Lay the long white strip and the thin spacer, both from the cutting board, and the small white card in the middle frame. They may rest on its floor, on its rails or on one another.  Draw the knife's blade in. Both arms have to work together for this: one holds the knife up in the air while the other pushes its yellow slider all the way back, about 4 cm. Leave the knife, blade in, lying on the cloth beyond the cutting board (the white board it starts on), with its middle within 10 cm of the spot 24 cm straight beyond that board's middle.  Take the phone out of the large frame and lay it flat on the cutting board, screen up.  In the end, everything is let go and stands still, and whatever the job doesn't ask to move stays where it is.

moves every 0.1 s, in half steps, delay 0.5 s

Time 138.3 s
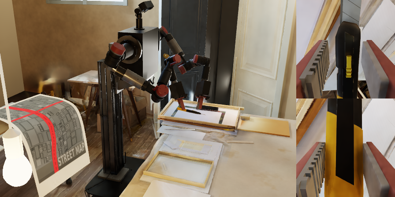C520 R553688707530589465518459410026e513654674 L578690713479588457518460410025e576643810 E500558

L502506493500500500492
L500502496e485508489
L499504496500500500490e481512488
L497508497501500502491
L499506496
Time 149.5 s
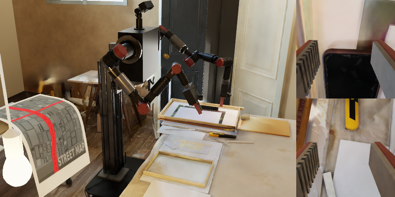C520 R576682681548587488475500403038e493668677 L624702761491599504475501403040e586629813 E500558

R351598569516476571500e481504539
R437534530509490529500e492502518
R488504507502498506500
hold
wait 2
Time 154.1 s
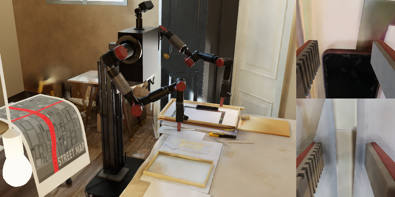C520 R547715692500600501492501400030e484672683 L624702761491599504475501403040e586629812 E500558

R500500500500500500493
R500500500500500500493
R500500500500500500493
R500500500500500500495
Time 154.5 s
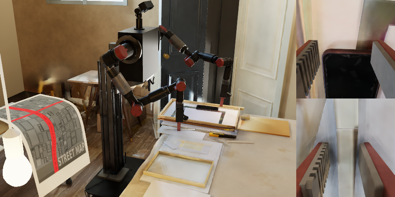C520 R546715692500600501492501400021e484672683 L624702761491599504475501403040e586629812 E500558

R500500500500500500495
R500500500500500500506
hold
hold
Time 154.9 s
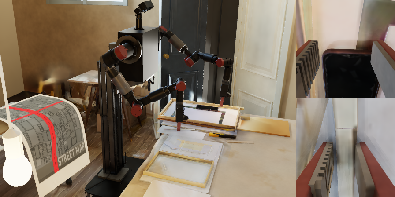C520 R546715692500600501492501400016e484672683 L624702761491599504475501403040e586629812 E500558

hold
R500460487
R500422477
R499418458
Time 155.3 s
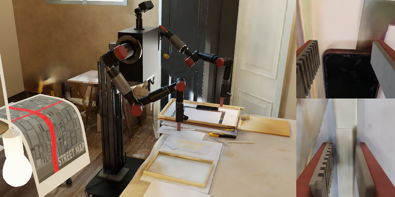C520 R546715692500600501492501400016e484672683 L624702761491599504475501403040e586629812 E500558

R499422441
R500456461
R502488489
hold
hold
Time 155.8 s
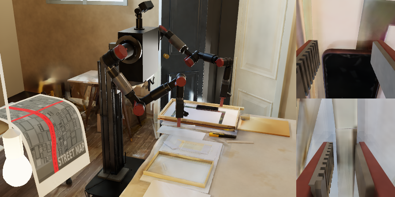C520 R546706689499600501492501400016e488671681 L624702761491599504475501403040e586629812 E500558

R505502485500502500500e502498495
R515508443498508501500e507496478
R526514388496514501500e514492456
R531518337495518504500e519486437
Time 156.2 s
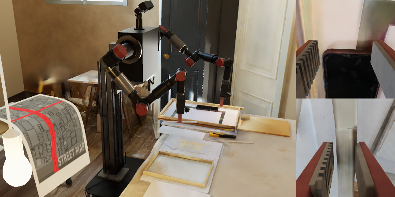C520 R546698682500600500491500400016e493668676 L624702761491599504475501403040e586629812 E500558

R522516302497522503500e520480422
R506512288498524501500e517476415
R492506283497524499500e515470413
R473502292500522500500e510466413
R464500323501516497500e505466421
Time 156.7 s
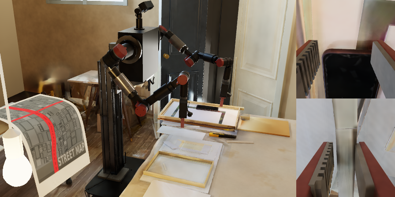C520 R550700665498600499486499401016e494667670 L624702761491599504475501403040e586629812 E500558

R462498358503512497500e501468435
R467496395503510497500e501474451
R481496437501506497500e499482468
R492498478e498494488
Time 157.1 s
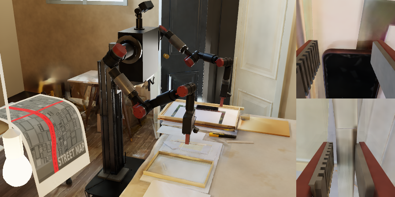C520 R551703626497600498472498404016e498663655 L624702761491599504475501403040e586629813 E500558

R499500496
hold
hold
hold
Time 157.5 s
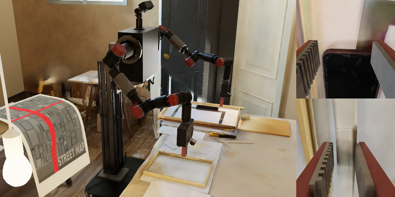C520 R543703593499600500462500408016e498656640 L624702761491599504475501403040e586629813 E500558

R500512500
R500524500
R500528500
R500528500
R498528501502498499500
R498526501
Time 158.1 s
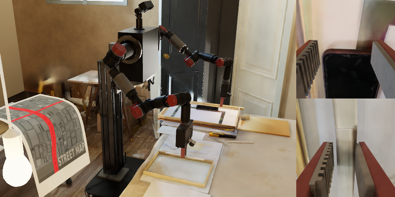C520 R542702591499600500461500408016e498655639 L624702761491599504475501403040e586629813 E500558

R500512500500500500514
R500502500500500500513
R500500500500500500506
hold
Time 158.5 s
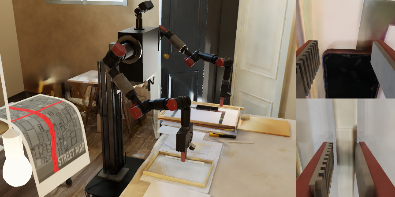C520 R542708591500600500462500407016e497657640 L624702761491599504475501403040e586629813 E500558

hold
hold
R498474507500500500506
R498448511500500500506
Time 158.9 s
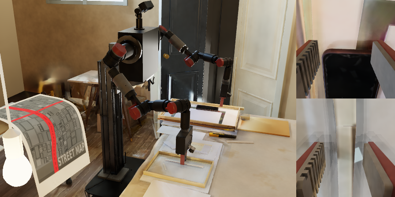C520 R542711591500600500462500407028e496657640 L624702761491599504475501403040e586629813 E500558

R497454516500500500515
R495468521500500500513
R496472523500500500518
R495472526500500500513
R497484514500500500505
hold
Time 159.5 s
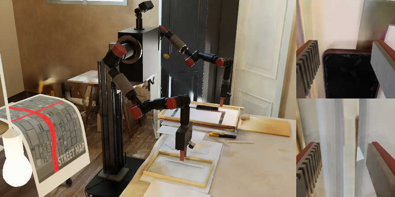C520 R542705593500600501462501408038e497657640 L624702761491599504475501403040e586629813 E500558

hold
hold
hold
R502502510500504500500e500504513
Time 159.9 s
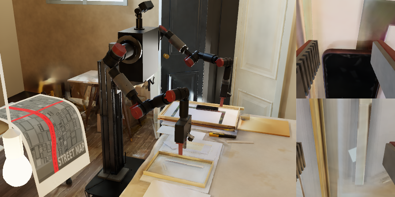C520 R541698597500600501462501407059e498657642 L624702761491599504475501403040e586629813 E500558

R502506540497516499500e504516539
R500510573496530500500e504526573
R494514603498540501500e504530601
R485514619500548500500e497528618
R474508619502550499500e492520621
R466504613504550499500e488512616
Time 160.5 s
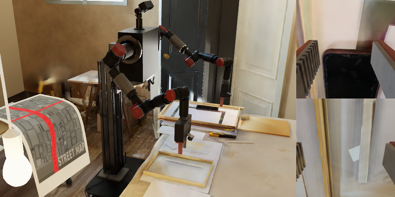C520 R541699599500600500460500409059e498658645 L624702761491599504475501403040e586629813 E500558

R466502592504542500500e486504595
R477500553503524501500e491500555
R491500522502510499500e496500523
R498500505
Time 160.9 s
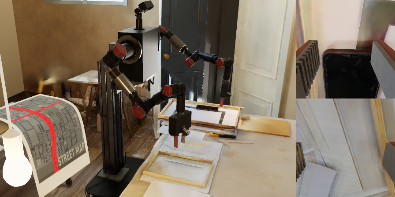C520 R539701617500600498436498423059e499663662 L624702761491599504475501403040e586629813 E500558

hold
hold
hold
R497512503
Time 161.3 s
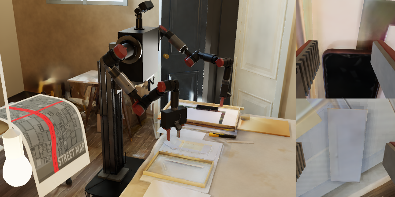C520 R533701636500600500416500446059e496665681 L624702761491599504475501403040e586629813 E500558

R493522509
R491524510
R491524510
R494516507
R496518506
R497524503
